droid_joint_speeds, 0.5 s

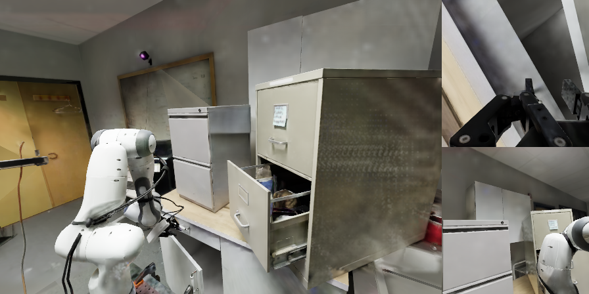R joints 25 22 9 -143 -105 140 81, 434 183 -35, 62 -29 -73, -54 52 -66, 39. Camera -176 -565 690, 81 54 -23, 54 -84 -5

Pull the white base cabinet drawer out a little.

[0.23, 0.24, 0.02, 0.16, -0.19, -0.37, -0.20, 0.55]
